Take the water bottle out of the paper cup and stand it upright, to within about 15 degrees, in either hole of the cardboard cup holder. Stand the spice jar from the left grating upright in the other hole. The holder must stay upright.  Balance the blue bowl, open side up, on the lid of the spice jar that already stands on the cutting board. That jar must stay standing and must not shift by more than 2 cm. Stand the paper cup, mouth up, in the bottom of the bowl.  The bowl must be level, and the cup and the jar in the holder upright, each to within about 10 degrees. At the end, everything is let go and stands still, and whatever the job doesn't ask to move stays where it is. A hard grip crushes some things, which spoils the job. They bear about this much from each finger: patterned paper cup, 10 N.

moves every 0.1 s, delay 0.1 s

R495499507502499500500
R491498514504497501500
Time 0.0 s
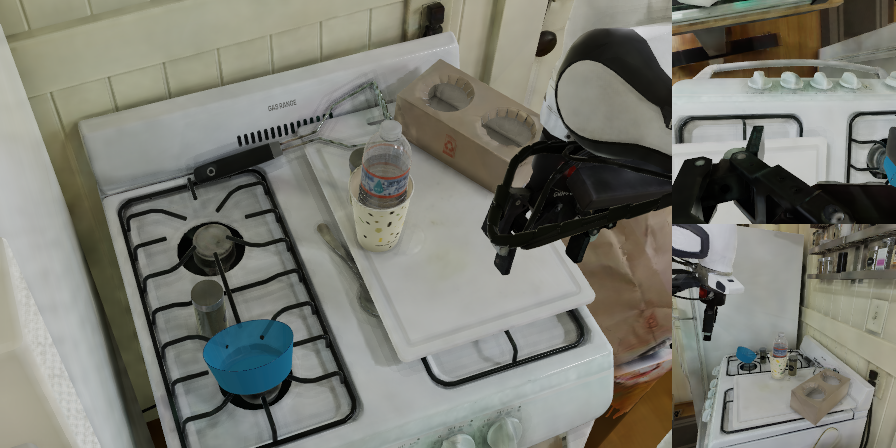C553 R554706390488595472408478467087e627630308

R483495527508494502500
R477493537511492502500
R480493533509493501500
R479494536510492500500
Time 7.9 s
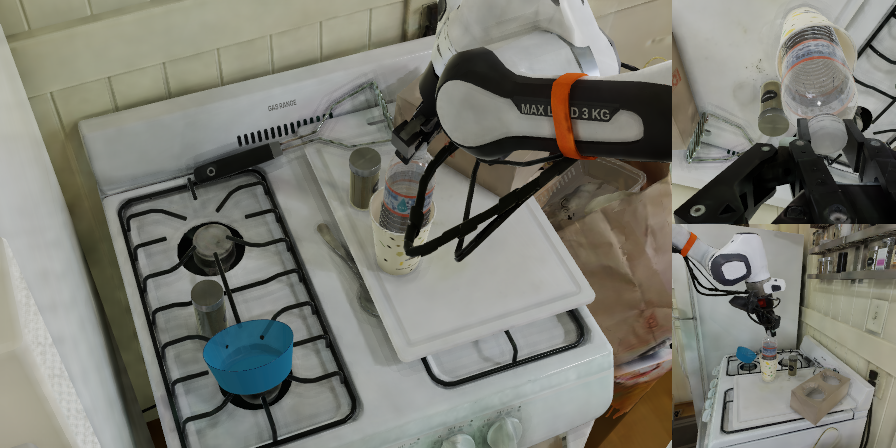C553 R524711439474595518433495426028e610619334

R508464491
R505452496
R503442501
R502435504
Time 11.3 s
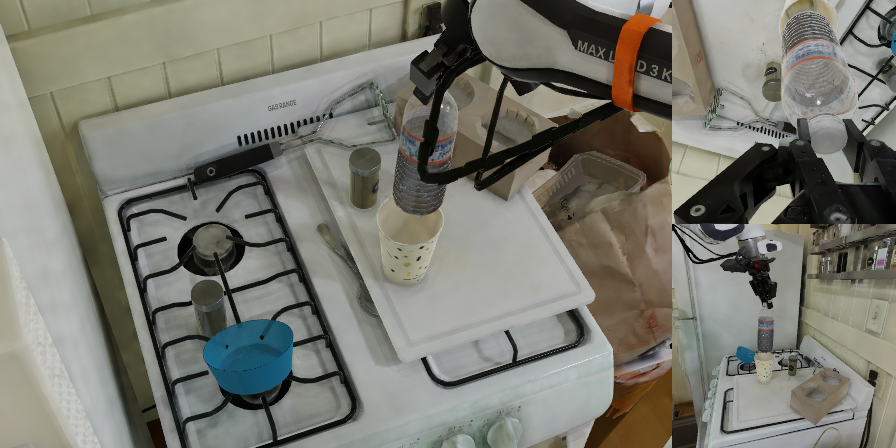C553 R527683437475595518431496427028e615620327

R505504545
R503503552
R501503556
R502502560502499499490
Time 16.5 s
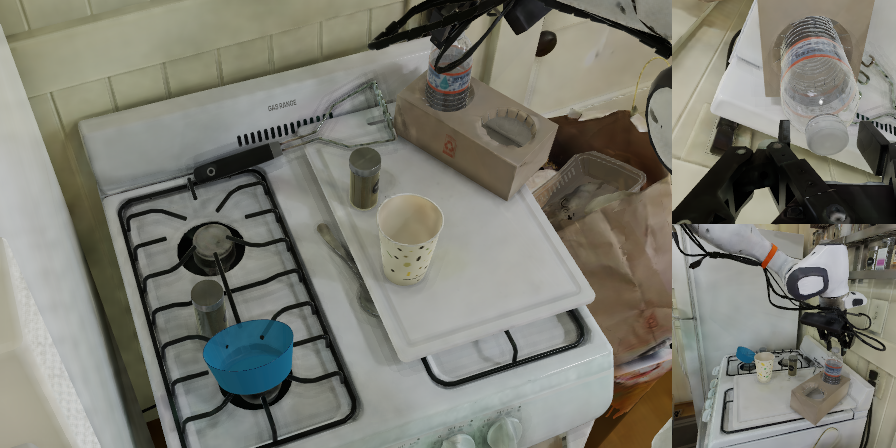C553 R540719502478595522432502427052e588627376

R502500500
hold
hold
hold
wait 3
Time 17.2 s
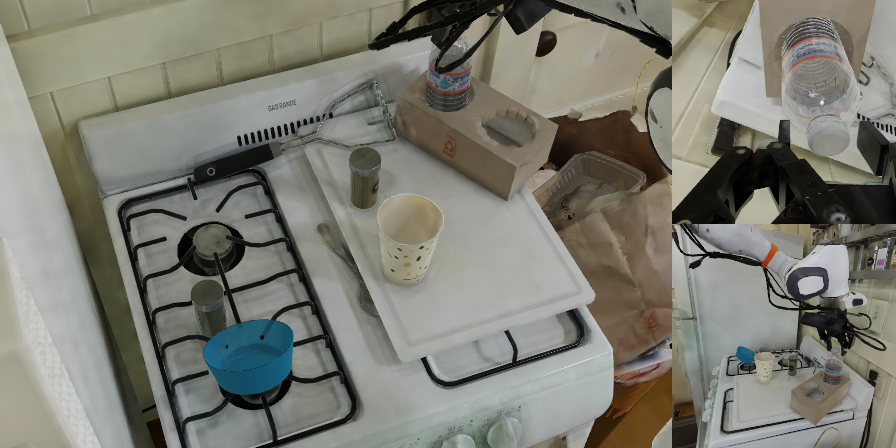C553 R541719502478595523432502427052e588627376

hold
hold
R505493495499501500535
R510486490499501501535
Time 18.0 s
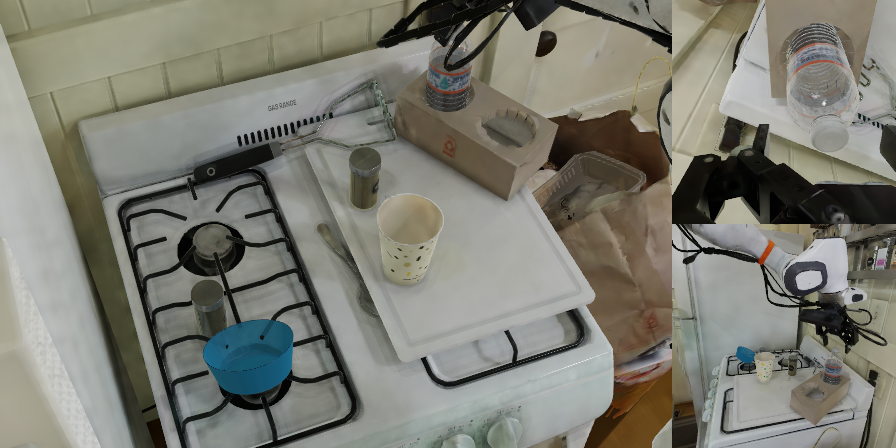C553 R543715500479595524432503427084e590625373

R483493460
R477500462
R474503464
R470504464
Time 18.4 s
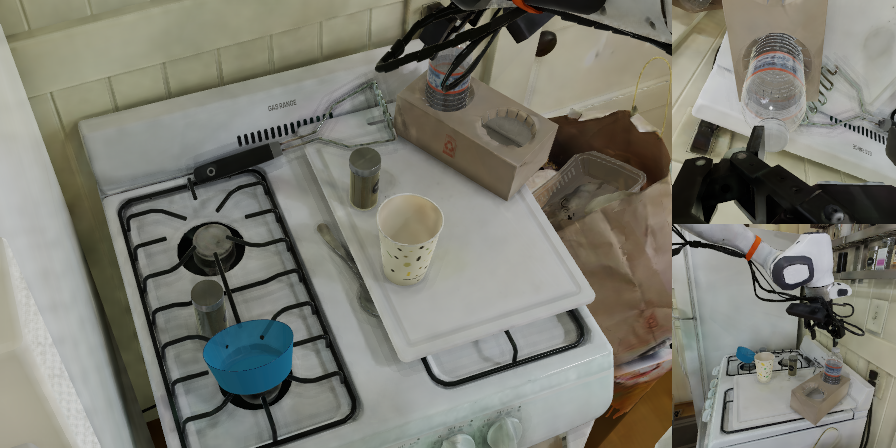C553 R537713490479595522432502426087e592622367

R477502473
R476501472
R476501471
R471502467
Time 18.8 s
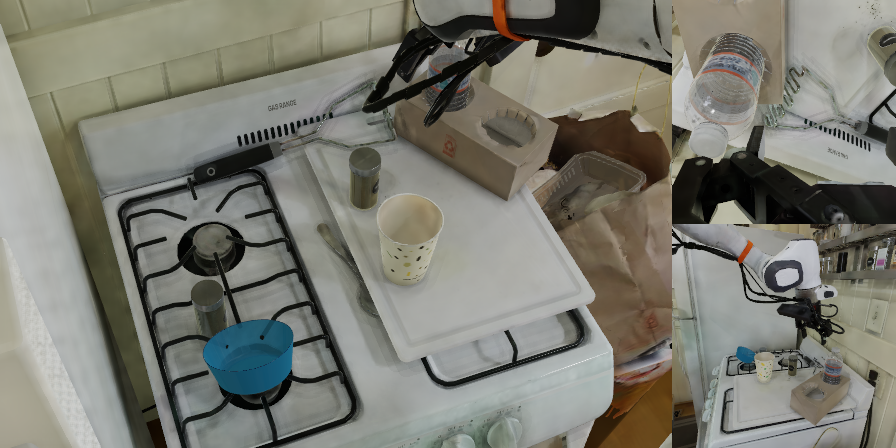C553 R530715483479595521433501426087e592621364

R477500473
R476500472
R475501471
R471502468
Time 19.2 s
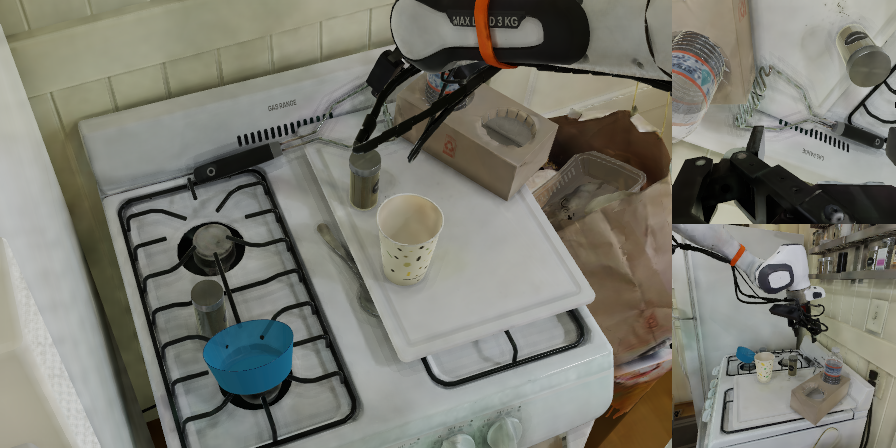C553 R520717474479595521433501426087e592621361

R478501474
R477501473
R476501473
R471502469
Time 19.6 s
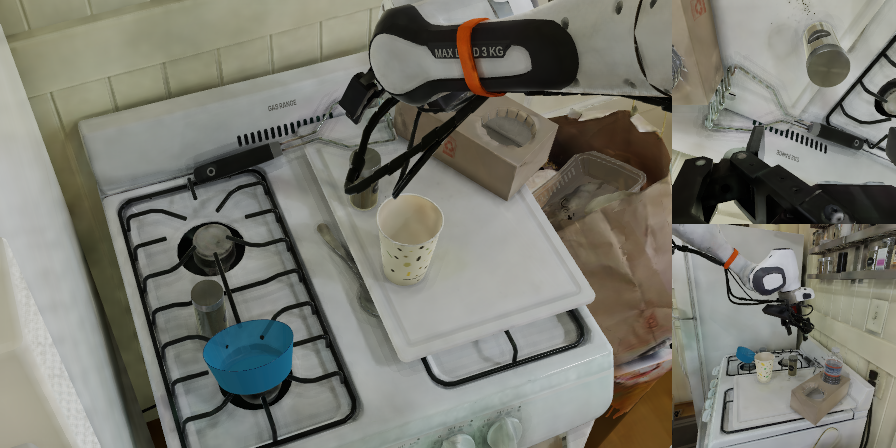C553 R512719466479595521433501426087e591621359

R478500475
R477501474
R476501473
R472502470
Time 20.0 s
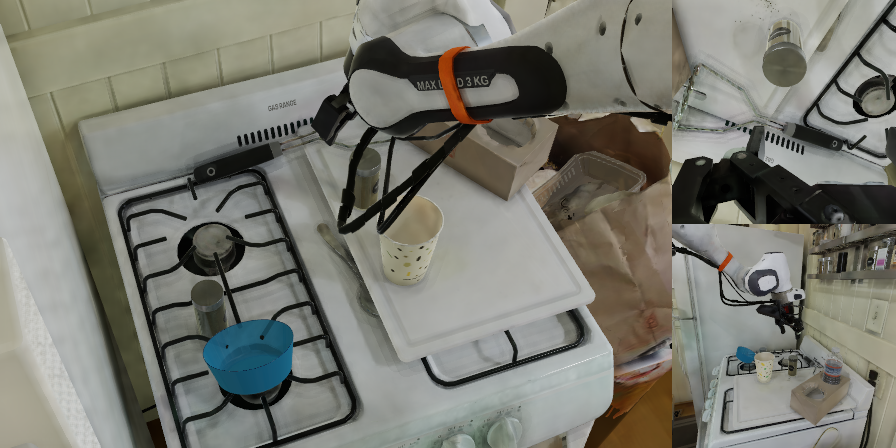C553 R503721458479595521433501426087e590620358

R478500476
R477502475
R475504475
R471506472
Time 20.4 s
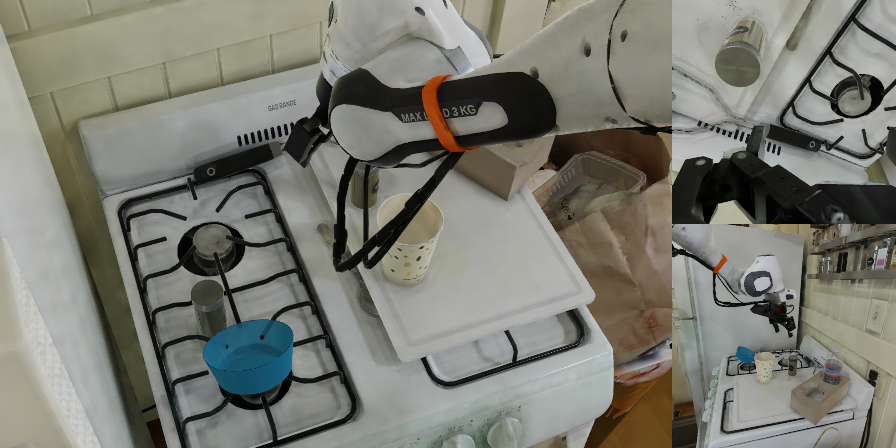C553 R495722450479595521433501426087e589620357

R477505478
R475508478
R474512478
R469515475
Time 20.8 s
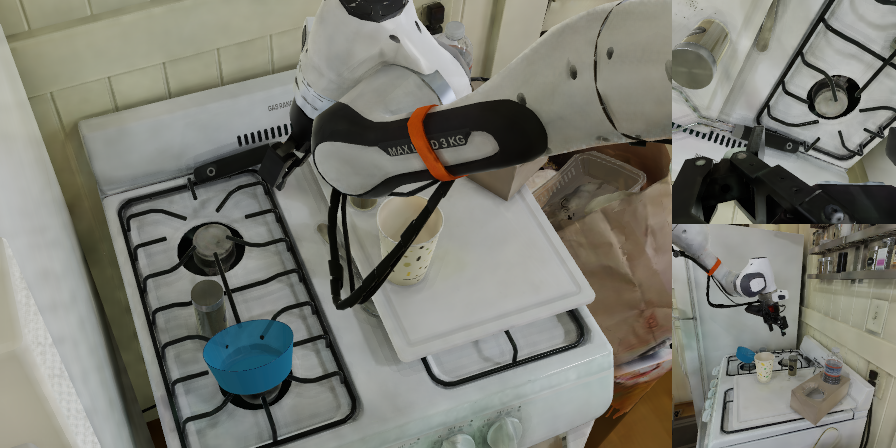C553 R488724442478595522433502426087e587621356

R475513481
R474515481499501501500
R474516481
R470518477
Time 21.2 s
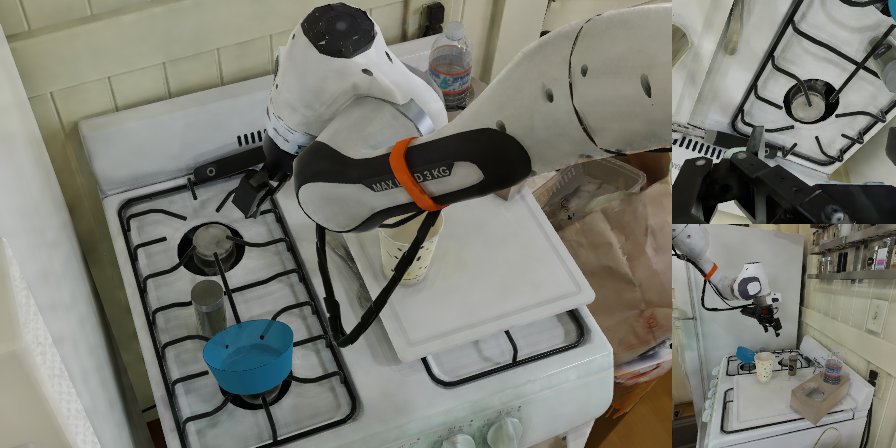C553 R480728434478595521433501426087e584621357

R475514483
R474517482
R472519482
R470521481
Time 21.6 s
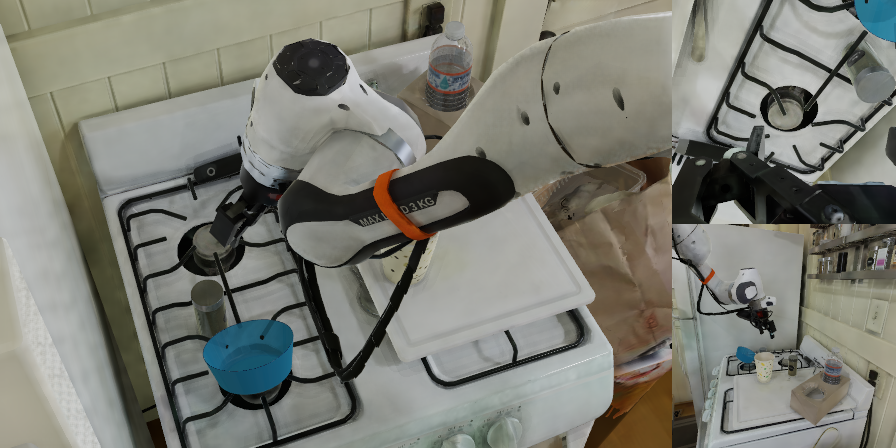C553 R474734427478595521433501426087e580623358

R473518485
R475516488
R478514492
R480512494
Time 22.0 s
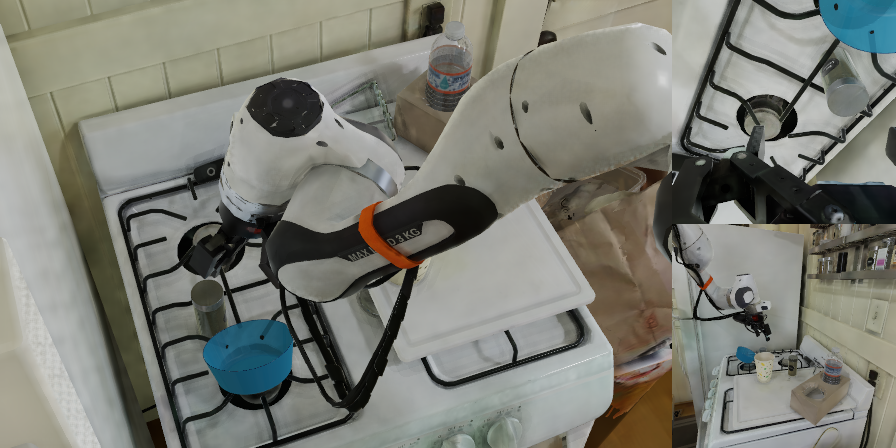C553 R468740420478595521433501426087e576624359

R482511495
R483509496
R485507498
R486506499
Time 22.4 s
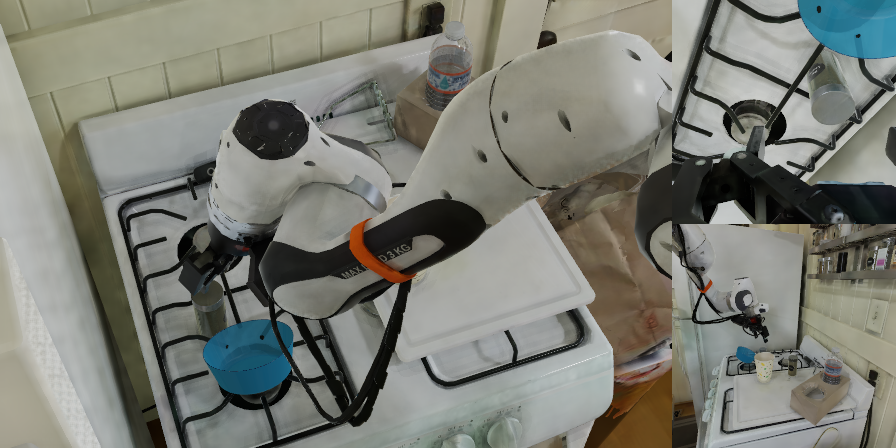C553 R465744417478595521433501426087e573626360

R487505499
R487505499
R487505499
R488503501
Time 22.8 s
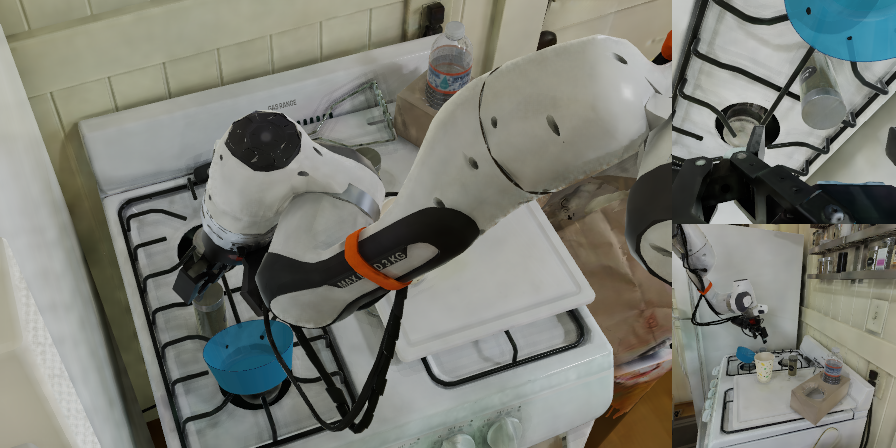C553 R463745415478595521433501426087e571627360

R490502503
R492500505
R492499505
R493499505
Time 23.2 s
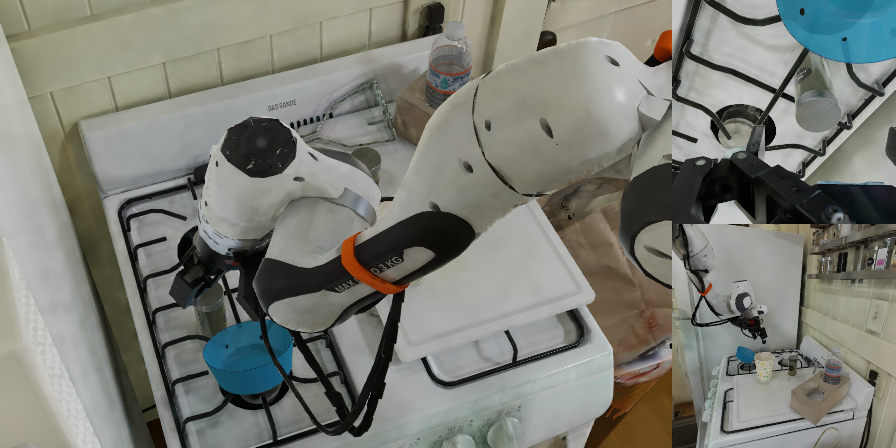C553 R462746415478595521433501426087e570627361

R493499505
R494500504
R496500503
R498500502
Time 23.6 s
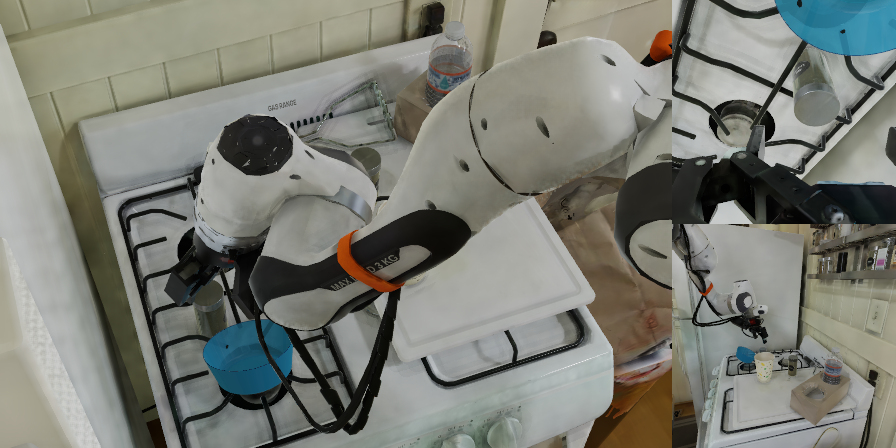C553 R460746416478595521432501426087e570627361

hold
hold
R502500500
R503500500
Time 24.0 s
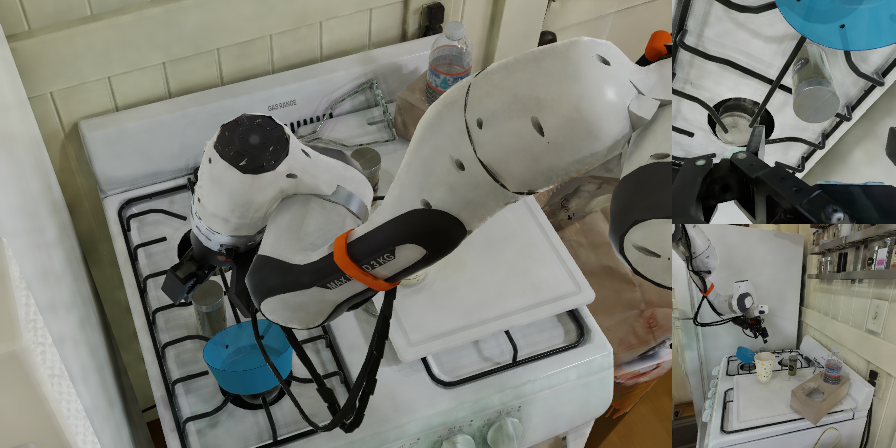C553 R460746416477595521432500427087e569628362

R502500499
R502500499
R502500499
R502500499
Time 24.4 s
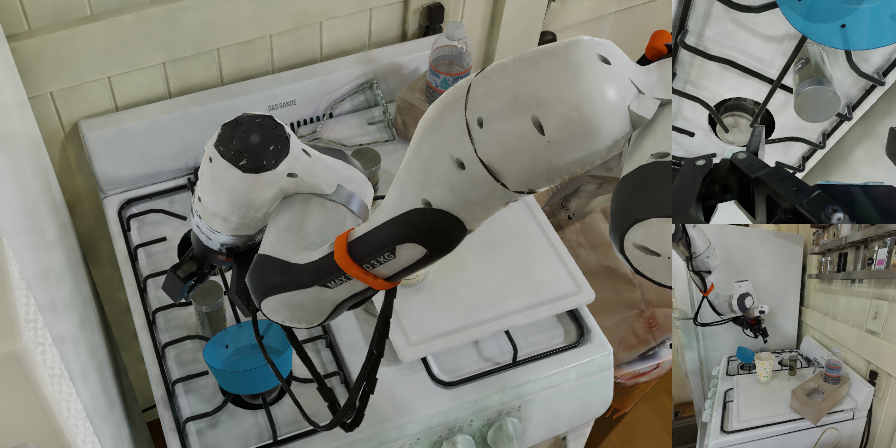C553 R460746416478595521432500427087e569628362

R502500499
R502500499
R502500499
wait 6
R499506500
R497513501
R494524503
R490533505
R487535507
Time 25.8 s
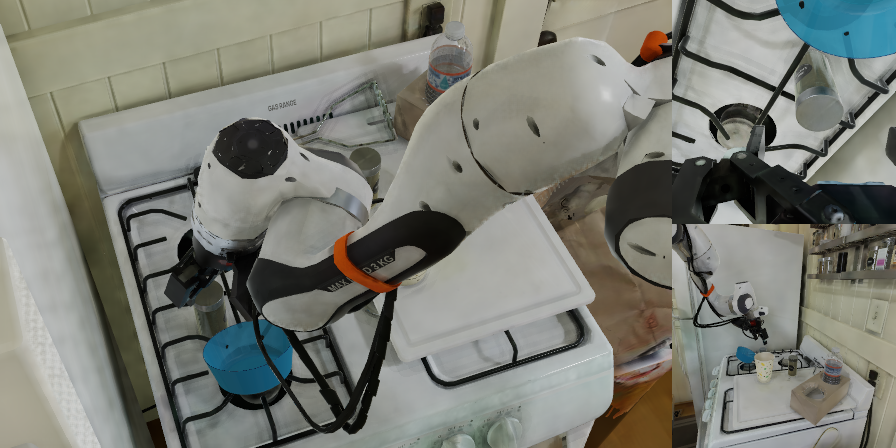C553 R461749416479596521432501427087e568629362

R484533509
R484525510
R484518509
R486510507501500503500
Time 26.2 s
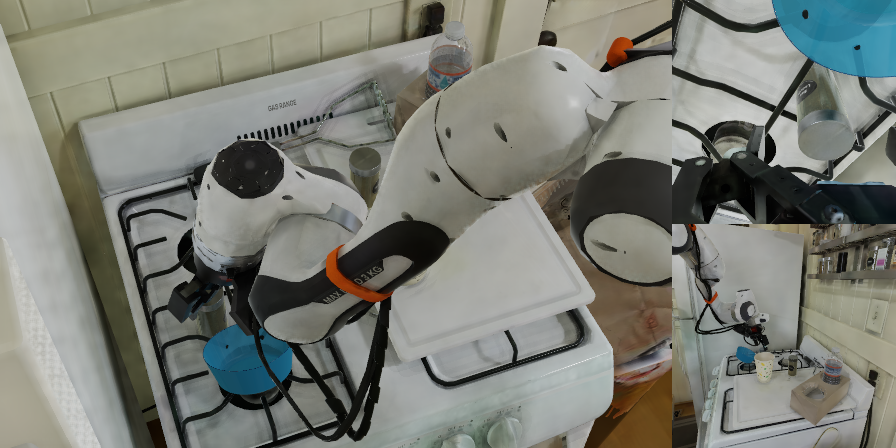C553 R460758417480596520432501427087e564632365

R487505506501500503500
R489502505
R489502504
R490502504501500502460
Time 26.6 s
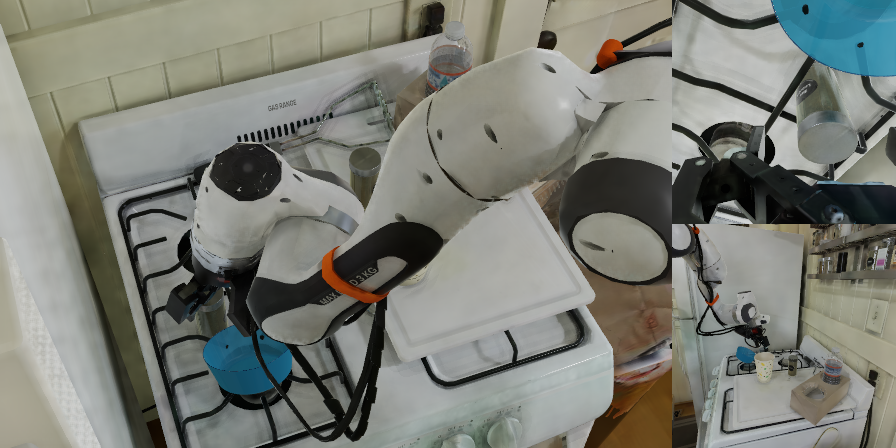C553 R459759417480596520432501427087e562633366

R490502504501500502460
R492503503501500502460
R494503502501500501460
R497502501500500501460
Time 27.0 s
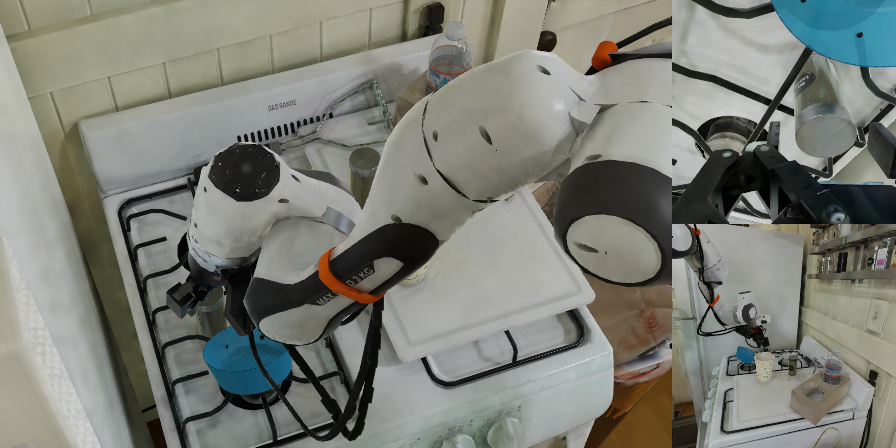C553 R457760418478595521432500427061e561634367

R498500501500500500460
R500499500500500500460
R501499500500500500460
R501499500500500500460
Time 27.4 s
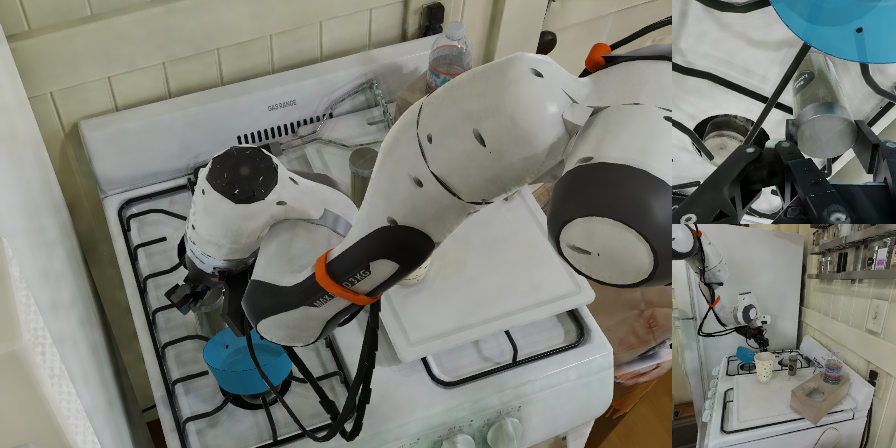C553 R456760418478595521432500427043e560634367

R501499500500500500460
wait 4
R502490498
R504481497
R504464496
R506450496
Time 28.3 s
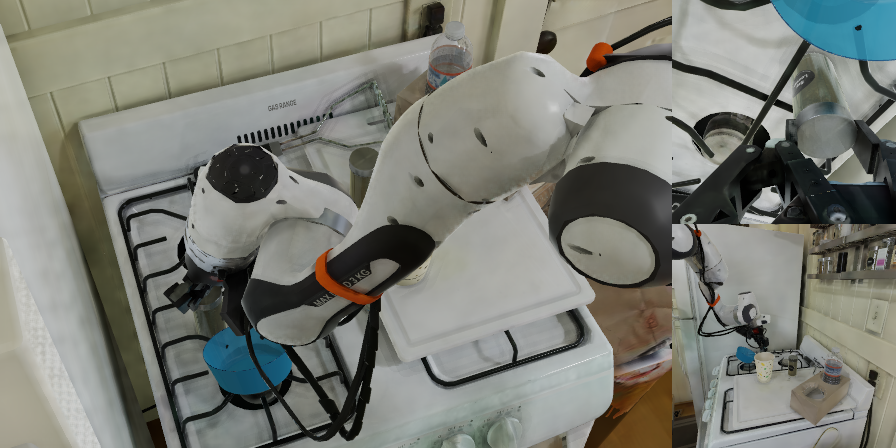C553 R456759418477595521432500427043e561634366

R509439497
R511433498
R520433505
R529435510
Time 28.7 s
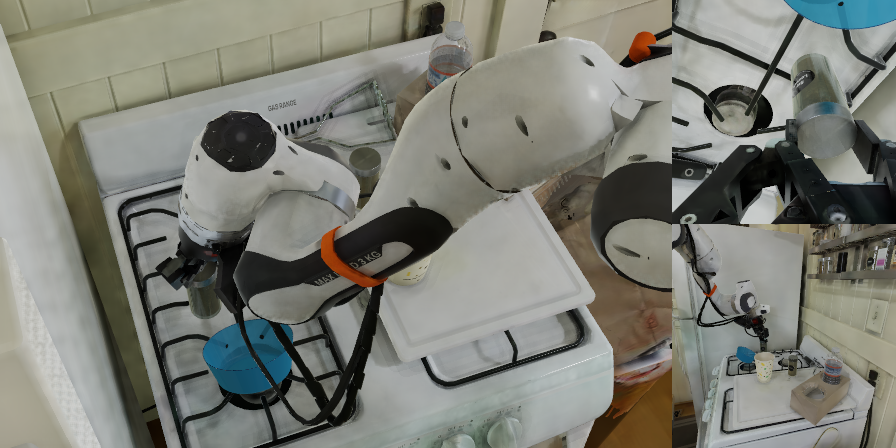C553 R456743419476594523431500427043e568629362

R542442517498499498490
R551447522498498498490
R557451523498498498490
R560454523498498499490
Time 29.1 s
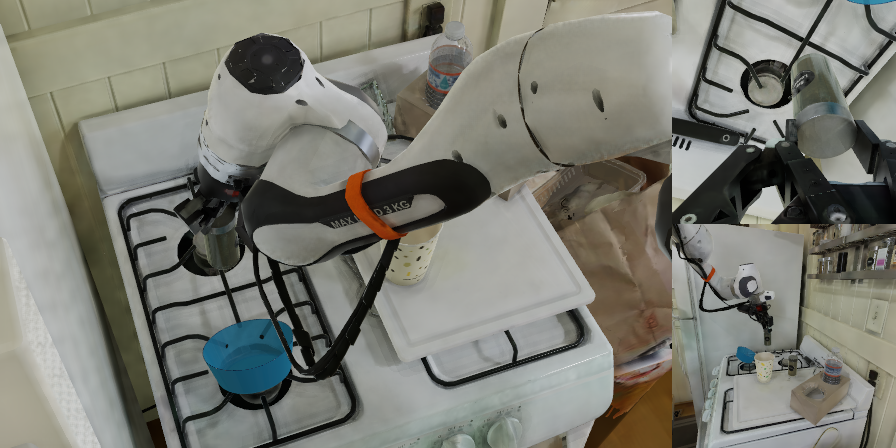C553 R463727426477594523431501428043e577624359

R546468511498498499490
R530483500497498499490
R517495490497497499490
R509502487497497499490
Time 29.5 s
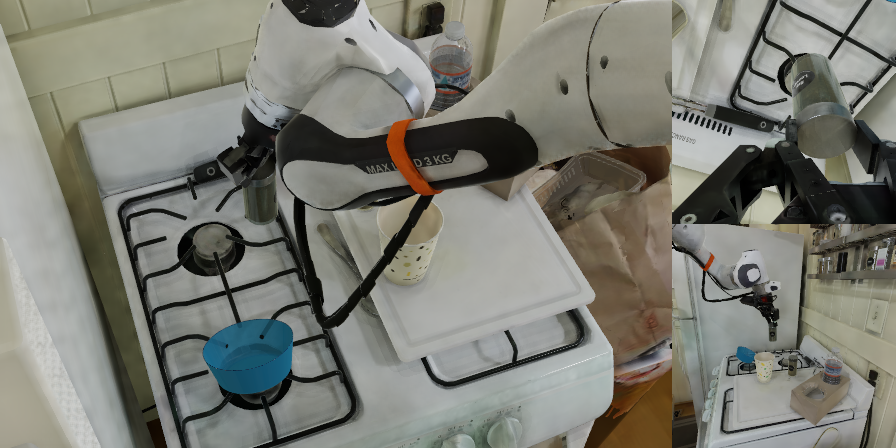C553 R476715434477594524430501428043e586621354

R507503489497497499490
R506501490498498499490
R505499491
R505498494
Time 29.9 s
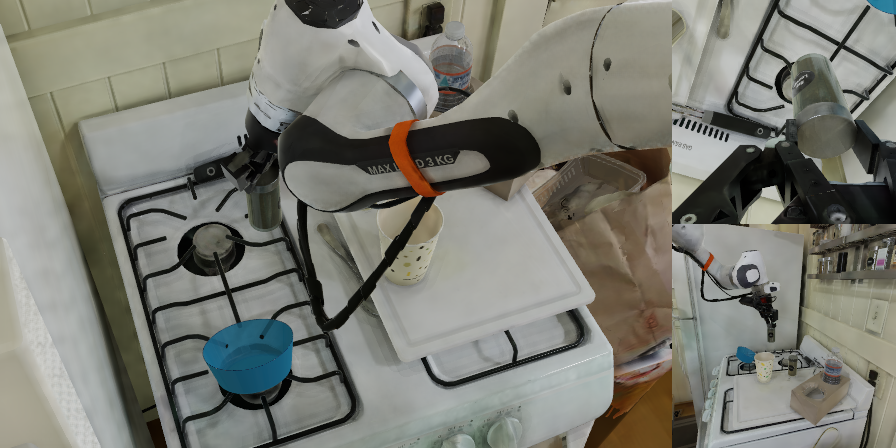C553 R477716433478595522431501427043e586620354

R504498497
R503498500
R501499501
R500500501
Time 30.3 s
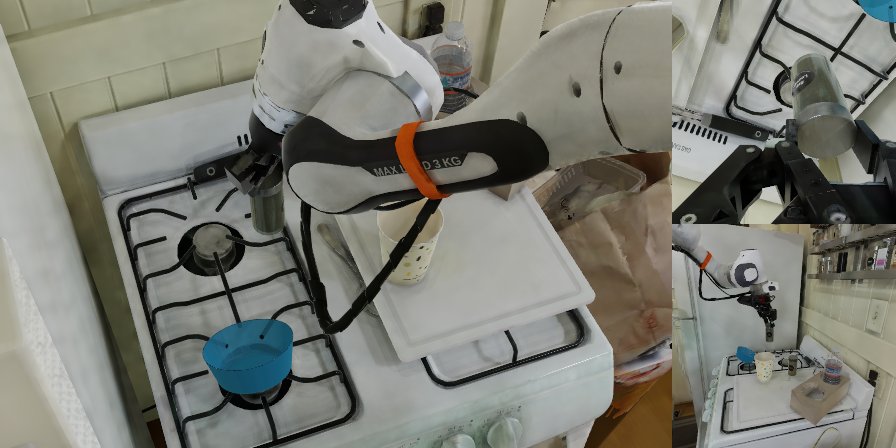C553 R478716431478595521432501427043e588620353

hold
R499501501
R499501501
R499501501
R498501501
R498501501
R498501501
R499501501
R499501501
R499501501
R499501501
R499501501
R499501501
R507499506
R515497511
R527495518
R536492522
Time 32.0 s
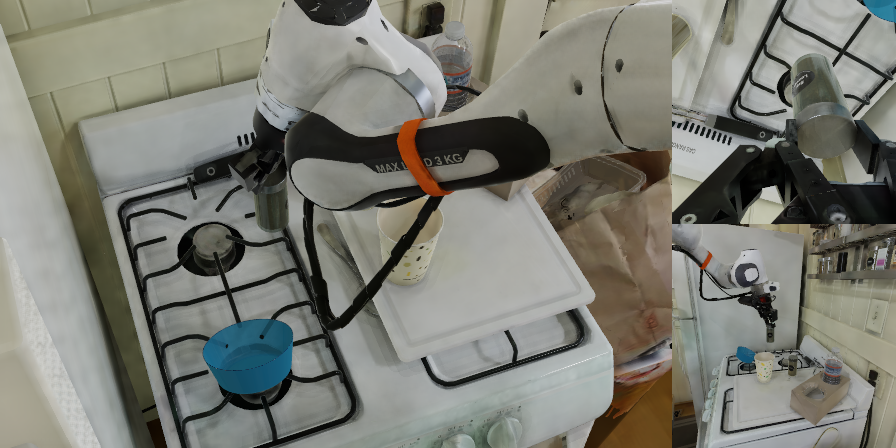C553 R479716432478595522432501427043e588620353

R538491520
R541489518
R543489516
R545489516
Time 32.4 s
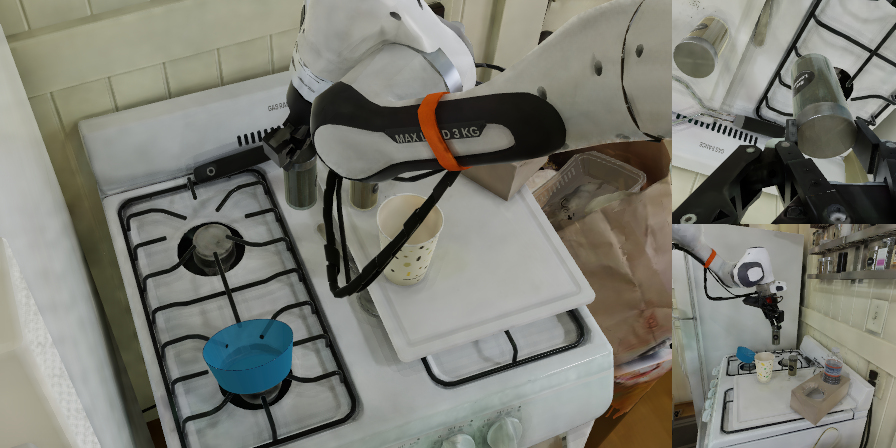C553 R488715441479595522431501428043e591620353

R536491510
R536492511
R538493512
R542493515
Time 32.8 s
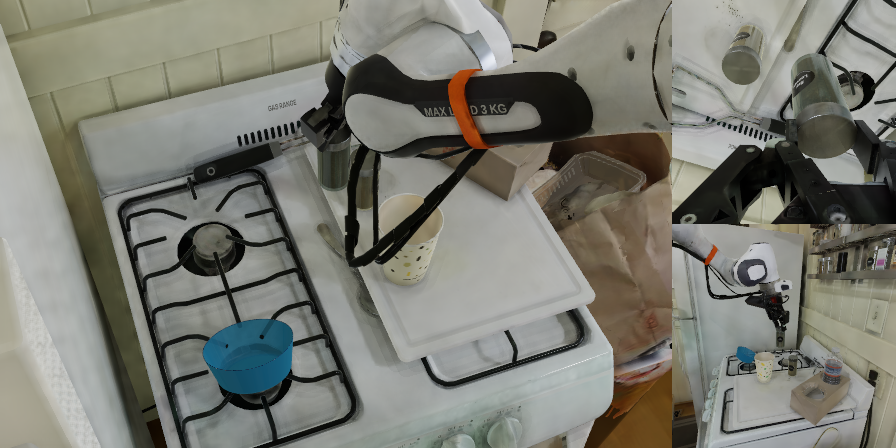C553 R500713448478595522431501428043e595619351

R535494511
R535494511
R536495512
R541495515
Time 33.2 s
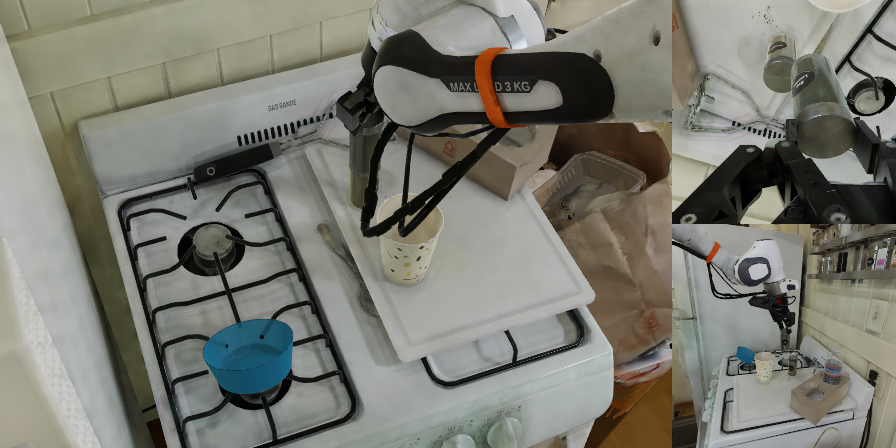C553 R509712453479595522431501428043e597618350

R533496511
R534496512
R535497512
R539498515499498502490
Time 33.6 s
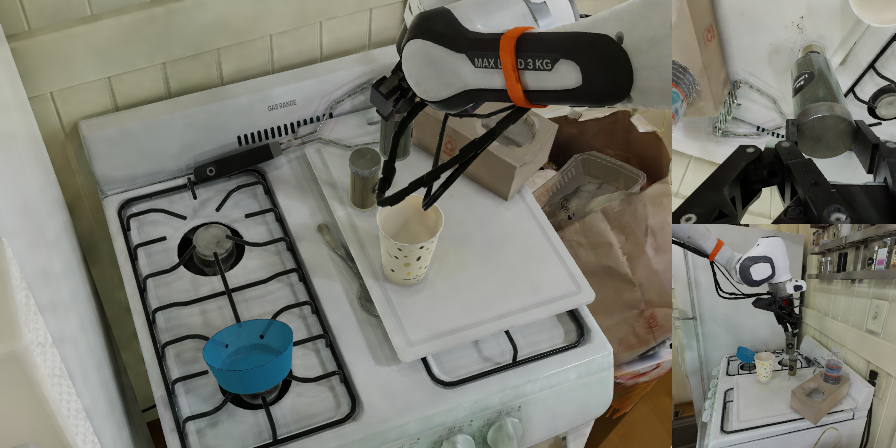C553 R519712460479595522431502428043e599618350

R532497511
R533498512
R534498513
R538499516
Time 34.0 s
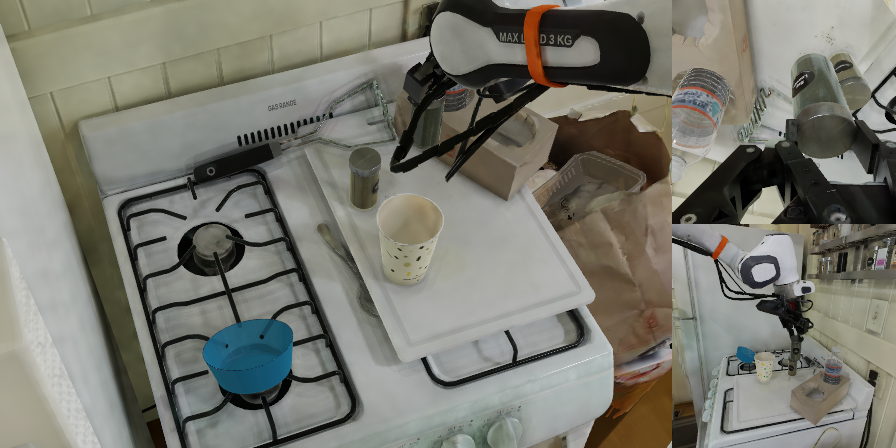C553 R531713466478595522431501427043e601618351

R531499512
R531499513
R531500515
R536501519
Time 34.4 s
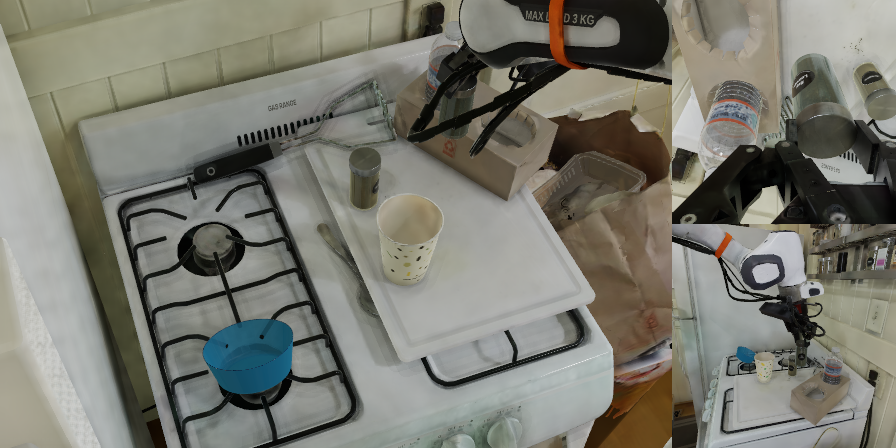C553 R541713471478595522431501427043e602618352

R528500517
R529501520
R529502522
R532503526
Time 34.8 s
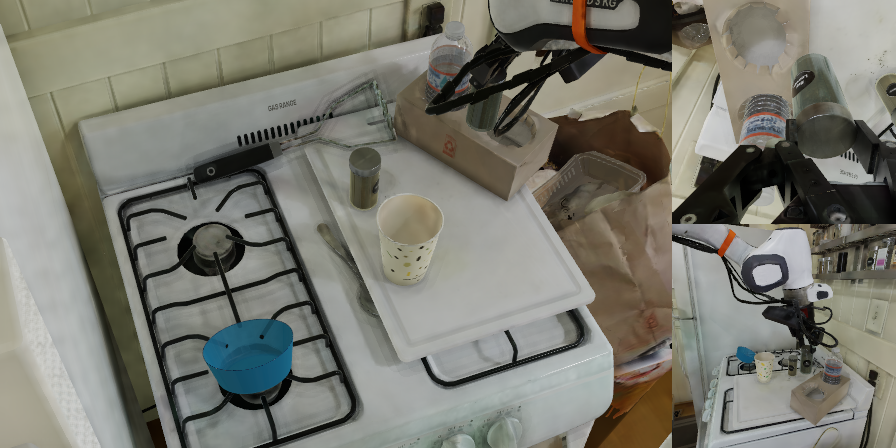C553 R552714476477595522431500427043e603618353

R532513526
R529523525
R517520518
R507528514
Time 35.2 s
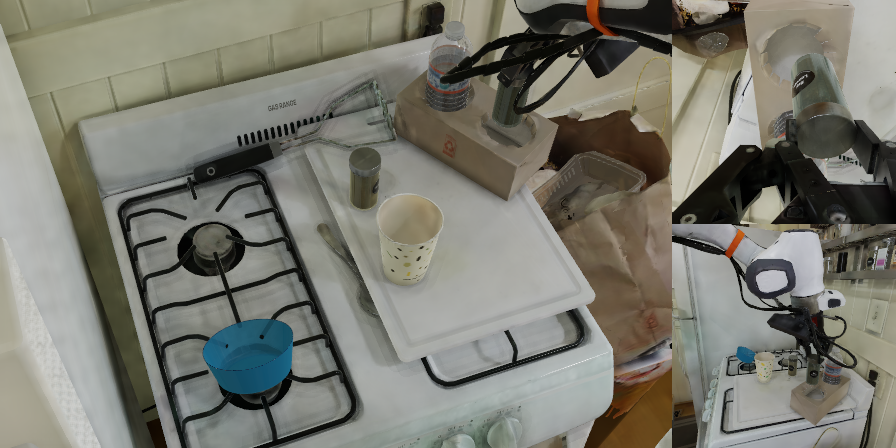C553 R561717481477595521431499427043e603619356

R500533512
R498528510
R498531507
R497530505
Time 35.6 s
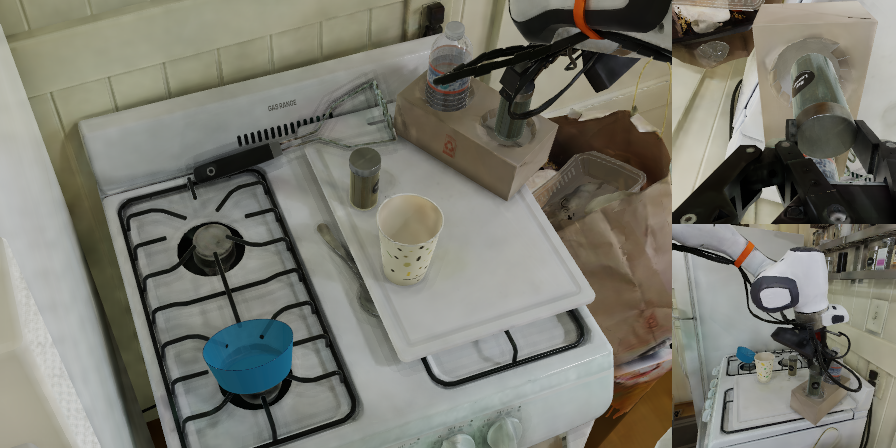C553 R563727483477595519432498427043e599620362

R496528503503500501490
R496521503503500501490
R497518502503499501490
R497514502
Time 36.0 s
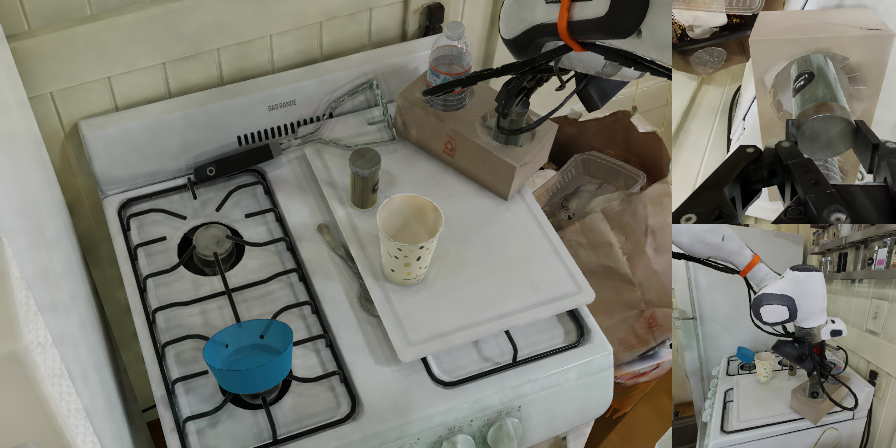C553 R563736483477595519432498427043e596621366

R497512502
R497511502
R497510503
R498507503
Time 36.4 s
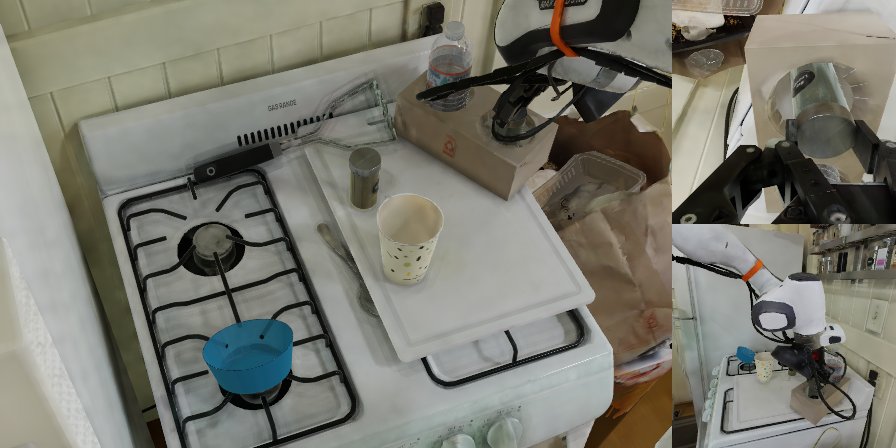C553 R562740483476595519432498427043e595622368

R498507503
R498507503
R498507502
R499505502
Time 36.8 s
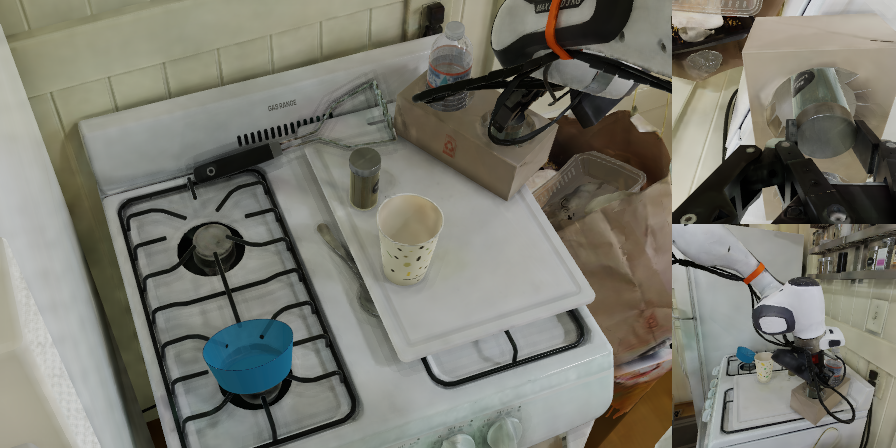C553 R562742483476595519432498427043e594623369

R499503502
R499502502
R499502502
R499502502
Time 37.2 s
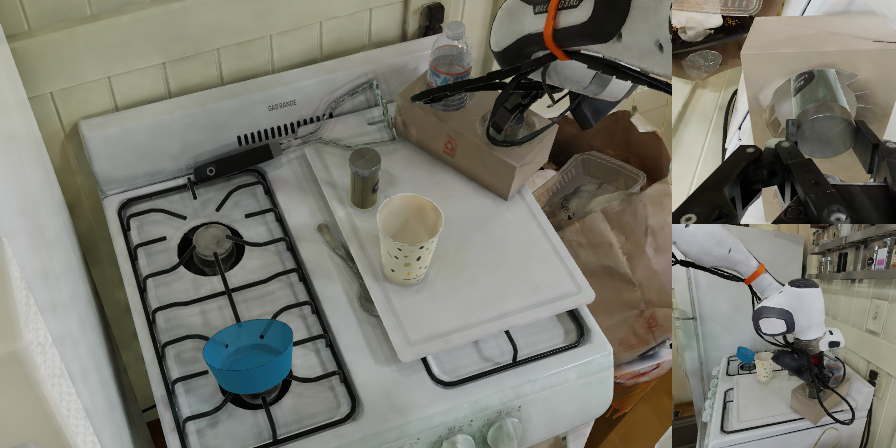C553 R562742483476595520432498427043e594623369

R499502501
R500502501501500499521
R500502500500500499521
R500502500500500500521
